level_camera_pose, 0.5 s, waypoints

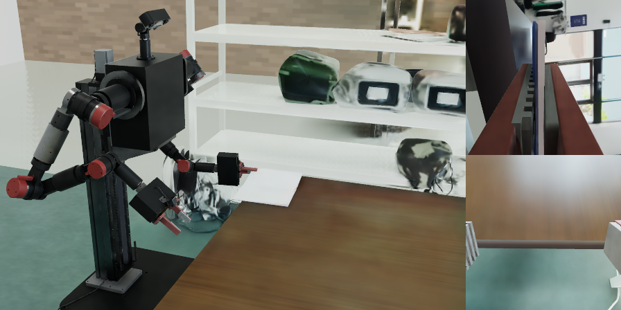R -158 748 1427, 74 63 -24, -32 1 -95, 70. L 92 833 2081, 98 -1 -22, -4 -99 -11, 3. Camera 849, 0 34 94, 100 0 0
R461687607574563476468501405070 L523708770598499478496401489003

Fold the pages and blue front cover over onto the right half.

L526688761594492467470436429000
